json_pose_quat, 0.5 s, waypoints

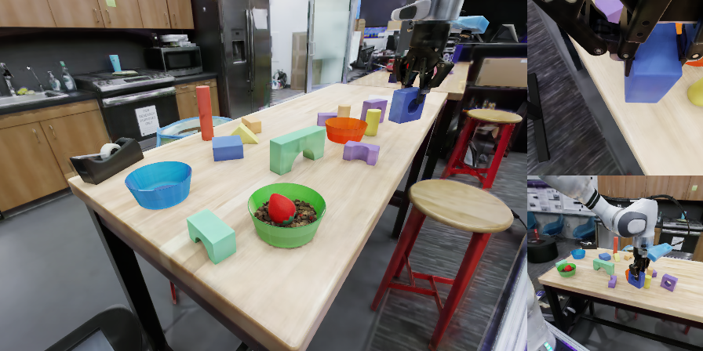R 390 -292 130, 2 -2 -100, 95 -32 3, 35. Camera 156 430 276, 65 -58 -48, -67 -74 -2
{"arm": {"position": [0.390, -0.292, 0.130], "rotation": [0.015, 0.811, 0.584, 0.001], "gripper": 0.035}}

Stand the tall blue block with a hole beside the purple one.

{"arm": {"position": [0.418, -0.380, 0.108], "rotation": [0.000, 0.796, 0.606, 0.000], "gripper": 0.000}}
